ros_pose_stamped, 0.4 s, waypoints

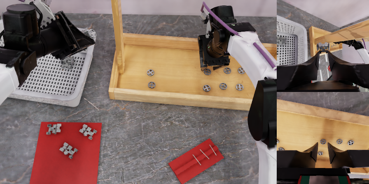R 515 -219 36, 40 4 -92, 11 -99 1, 36. L 457 156 221, 72 -51 -47, -6 -72 69, 31. Camera -23 -3 841, 47 2 -88, 3 -100 0
right_pose: {position: {x: 0.5150, y: -0.2192, z: 0.0364}, orientation: {x: -0.978, y: -0.053, z: -0.203, w: 0.007}}
right_gripper: {position: 0.0359}
left_pose: {position: {x: 0.4569, y: 0.1562, z: 0.2211}, orientation: {x: 0.848, y: 0.121, z: 0.376, w: 0.353}}
left_gripper: {position: 0.0311}

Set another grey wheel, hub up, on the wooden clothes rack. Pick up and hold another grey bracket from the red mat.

right_gripper: {position: 0.0365}
left_pose: {position: {x: 0.5096, y: 0.3063, z: 0.2030}, orientation: {x: 0.924, y: -0.046, z: 0.320, w: 0.203}}
left_gripper: {position: 0.0000}
